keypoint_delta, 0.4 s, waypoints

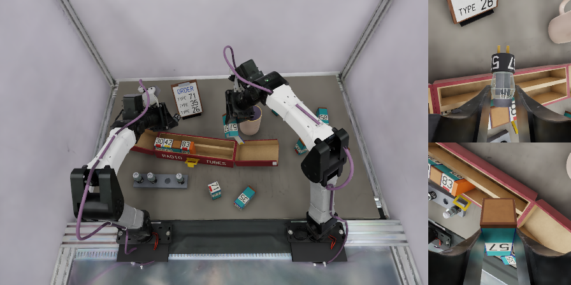R 29 753 512, -46 85 26, 88 39 27, 35. L -200 805 542, 49 60 64, 86 -45 -23, 30. Camera 965, -4 87 49, 100 5 0

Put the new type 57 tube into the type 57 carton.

R497508488510510462487506408 L555464382506489498538502471
